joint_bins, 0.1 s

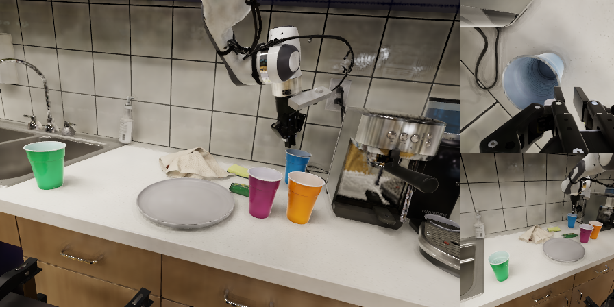R joints -14 52 -11 -68 1 136 -66, 770 -326 161, 23 -23 -95, -65 68 -32, 17. Camera -22 -263 336, 94 16 -29, 20 -97 10

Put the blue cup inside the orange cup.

128 136 128 136 128 128 129 83
